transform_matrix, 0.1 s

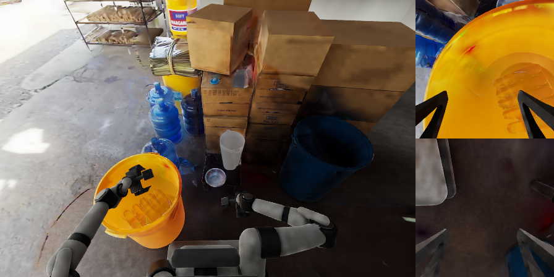R 306 -191 376, 2 -2 -100, 100 -3 2, 89. L 389 299 589, 58 -35 -74, -81 -34 -48, 87. Camera -94 -10 1414, 67 -1 -74, -3 -100 -1
right matrix: 0.029 0.999 0.020 0.306 0.999 -0.029 -0.018 -0.191 -0.018 0.020 -1.000 0.376; gripper: 0.089
left matrix: 0.084 -0.809 0.582 0.389 -0.874 -0.341 -0.347 0.299 0.479 -0.480 -0.735 0.589; gripper: 0.087

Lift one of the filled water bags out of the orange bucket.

left matrix: -0.066 -0.898 0.435 0.403 -0.935 -0.096 -0.341 0.295 0.348 -0.429 -0.833 0.539; gripper: 0.081
